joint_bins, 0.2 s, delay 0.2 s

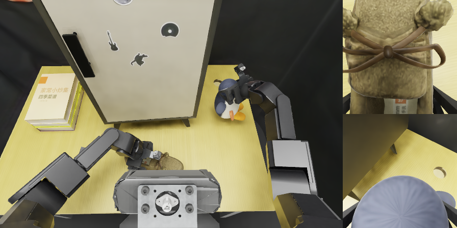R joints -31 20 2 -65 -25 43 47, 582 -242 237, 63 47 -62, 60 -80 0, 81. L joints 25 -24 -46 77 6 -68 -36, 327 88 71, -8 -40 -91, -97 25 -3, 75. Camera 61 -1 886, 52 -1 -85, -1 -100 1

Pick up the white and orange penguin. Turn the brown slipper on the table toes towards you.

135 134 129 115 108 141 141 104 143 129 105 128 101 120 164 90
